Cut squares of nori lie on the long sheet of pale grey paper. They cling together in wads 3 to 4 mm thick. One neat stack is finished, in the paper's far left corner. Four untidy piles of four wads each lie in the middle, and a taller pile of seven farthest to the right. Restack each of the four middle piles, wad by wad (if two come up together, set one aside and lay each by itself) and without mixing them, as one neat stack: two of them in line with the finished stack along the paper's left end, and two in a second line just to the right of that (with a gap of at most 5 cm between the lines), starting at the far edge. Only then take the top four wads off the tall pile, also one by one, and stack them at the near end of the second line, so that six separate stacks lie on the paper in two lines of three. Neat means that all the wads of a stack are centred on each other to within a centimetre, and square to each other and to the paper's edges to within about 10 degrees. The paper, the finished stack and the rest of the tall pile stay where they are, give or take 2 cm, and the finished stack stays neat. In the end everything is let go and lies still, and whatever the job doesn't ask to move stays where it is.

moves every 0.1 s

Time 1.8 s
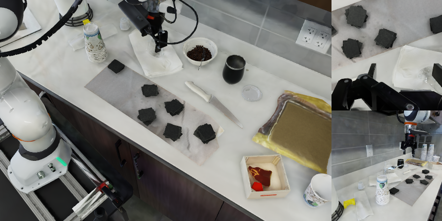C556 R487703457488599498445495583084e406600385

R500515499500498500484
R500530499500496499484
R500544498501493499486
R500540498501493499500
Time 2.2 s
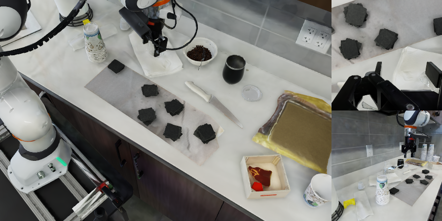C556 R486711456488599498442495582068e408600386

R499541498501493499500
R500541498501493499500
R500544498501492498500
R500537499501493499500
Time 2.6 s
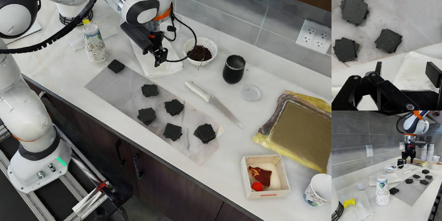C556 R486723455489599498438495578068e412601389

R500539499501493499500
R500541499501492498500
R500545499501491498500
R499538499501493499500
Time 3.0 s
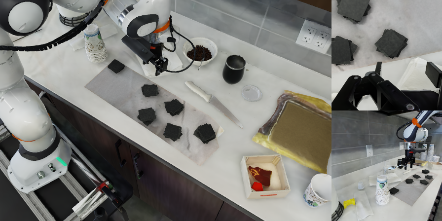C556 R486735455489599497433495574068e417603393

R499538499501493499500
R500537500501493498500
R500535500501493498500
R500532500501493499500
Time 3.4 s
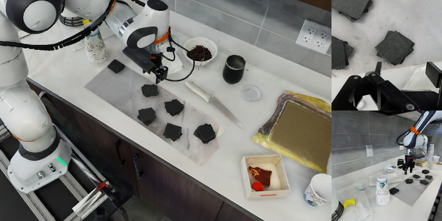C556 R486746454490599497429495570068e421606397

R500527501501494499500
R501517501501496499500
R501509500501493498500
R501502499502490498500
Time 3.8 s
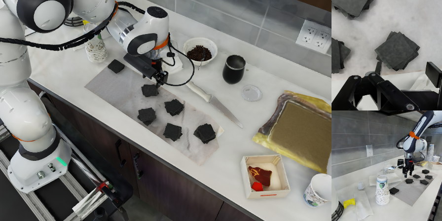C556 R485752454491600497425495566068e424608400

R500499498502488498500
R499498496502487498500
R499498495501486497500
R499497494501486497500
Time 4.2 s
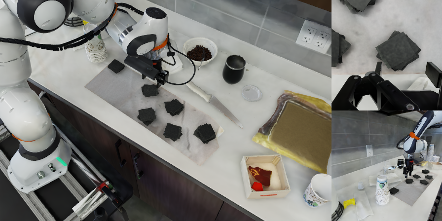C556 R485753454492600497418495557068e424608400

R499496493501486497500
R498495493502486497500
R499494492502486497500
R498494492502486497500
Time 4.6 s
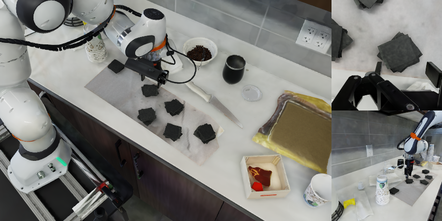C556 R485754453494600497411496546068e424608400

R498494492502486497500
R498494492502486497500
R498494492502486497500
R499493492502486497500
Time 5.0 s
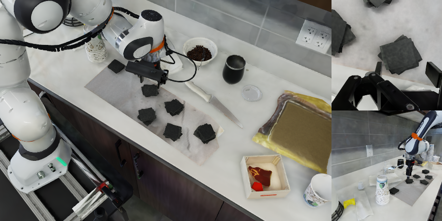C556 R484754452495600498406496535068e423607399

R499493492502486497500
R499493492502486496500
R498494492502486496500
R498494492501486497500
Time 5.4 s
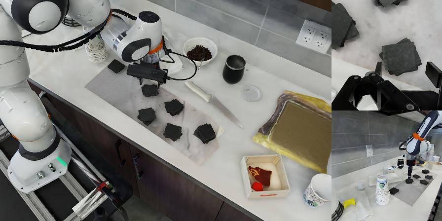C556 R484754451497600499403497524068e423607398

R498494493501486497500
R499493493502486497500
R500493495502489497500
R500493495501493497500
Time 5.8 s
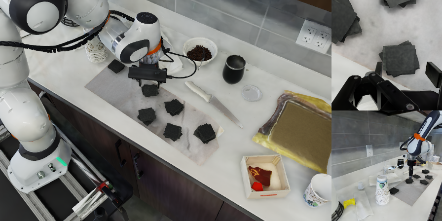C556 R484754450498600499401498512068e422606397

R500493496501496498500
R500494496501497498500
R500494496501498498500
R500494496
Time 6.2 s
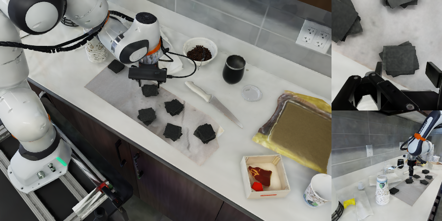C556 R484753450499600499400499510068e422606397

R500495497
R500496498
R500497499
hold
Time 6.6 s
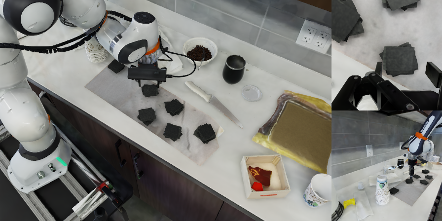C556 R484752449500600500400500509068e420605395

hold
hold
hold
hold
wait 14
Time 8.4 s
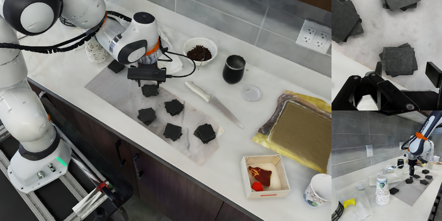C556 R483752449500600500400500509068e420605395

R502503501500500500464
R502506501500500500464
R501507500500500500467
R501508500500500500476
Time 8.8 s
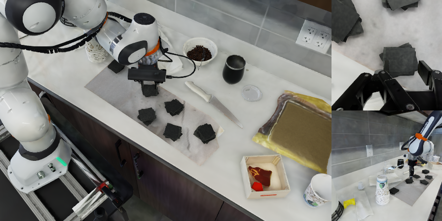C556 R483753449500600500400500509042e421605396

R502509500500500500486
R502507500500500500495
R502507500
R502508499
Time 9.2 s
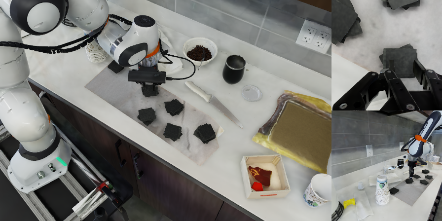C556 R483755449500600500400500509032e423606397

R502507499
R502506499
R502505499
R502504499
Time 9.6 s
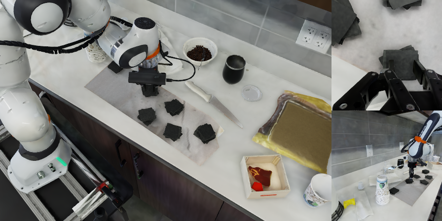C556 R483757449500600500400500509032e424607398

R502504499
R502504499
R502504499
R502504499
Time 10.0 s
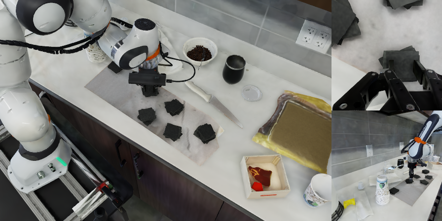C556 R484758449500600500400500509032e425608399

R502504499
R502504499
R500500500
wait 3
R500500500500500500540
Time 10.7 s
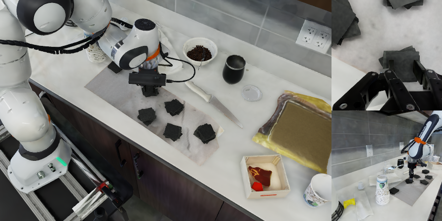C556 R484759449500600500400500509032e425608399

R500500500500500500540
R500500500500500500538
R500500500500500500529
R500500500500500500520
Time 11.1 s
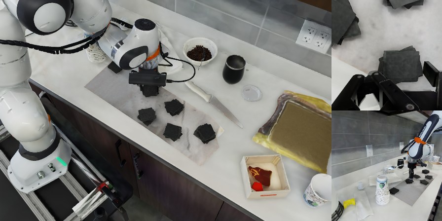C556 R484759449500600500400500509061e425608399

R500500500500500500511
hold
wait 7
R501503499
R501505498
